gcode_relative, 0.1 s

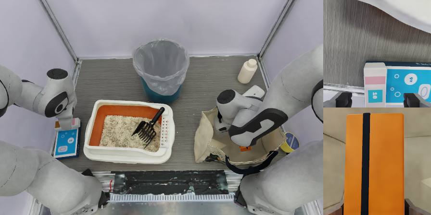R 241 -328 81, -14 -43 -89, -11 90 -42, 45. L 324 466 121, -11 22 -97, -98 -17 7, 59. Camera -123 15 956, 50 2 -86, -1 -100 -3

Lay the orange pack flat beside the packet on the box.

T1 G91 G1 X-3.5 Y-1.3 Z18.1 A-0.9 B0.5 C-2.3 S41.2
T2 G91 G1 X3.2 Y-20.3 Z18.0 A0.3 B0.8 C-0.3 S66.2
